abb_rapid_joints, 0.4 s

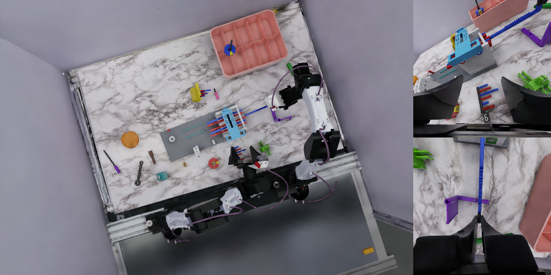R joints -12 114 94 -79 -30 -115, 358 -322 100, -4 53 -85, 98 16 5, 8. L joints -85 123 61 38 -74 -2, 203 -109 75, 98 -16 -10, -19 -91 -36, 89. Camera 228 49 1462, 5 -1 -100, -29 -96 0
T_ROB_R: MoveAbsJ [-12.0,113.8,93.6,-79.4,-29.8,-115.2], vmax, fine, tool0;
T_ROB_R: g_MoveTo 7.8;
T_ROB_L: MoveAbsJ [-84.6,123.0,61.2,38.3,-74.3,-1.9], vmax, fine, tool0;
T_ROB_L: g_MoveTo 89.0;

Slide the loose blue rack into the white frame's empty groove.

T_ROB_R: MoveAbsJ [-11.5,117.3,98.6,-83.8,-30.2,-113.2], vmax, fine, tool0;
T_ROB_R: g_MoveTo 0.0;
